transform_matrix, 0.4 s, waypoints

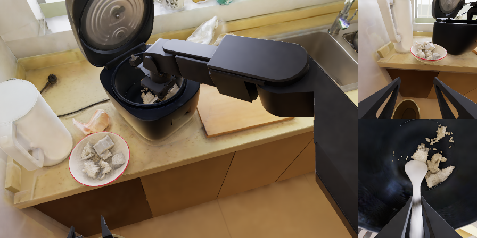R 613 -16 159, 7 -1 -100, 63 -77 5, 16. L 307 253 89, 97 7 -24, 7 -100 0, 70. Camera 113 71 773, 54 -15 -83, -27 -96 0
right matrix: 0.771 0.633 0.069 0.613 0.635 -0.772 -0.011 -0.016 0.046 0.052 -0.998 0.159; gripper: 0.016
left matrix: 0.241 0.069 0.968 0.307 0.014 -0.998 0.068 0.253 0.970 -0.003 -0.241 0.089; gripper: 0.070

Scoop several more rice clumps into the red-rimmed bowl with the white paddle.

right matrix: 0.735 0.665 0.134 0.625 0.666 -0.745 0.040 -0.014 0.127 0.060 -0.990 0.160; gripper: 0.000
left matrix: 0.241 0.070 0.968 0.307 0.014 -0.998 0.069 0.253 0.971 -0.003 -0.241 0.089
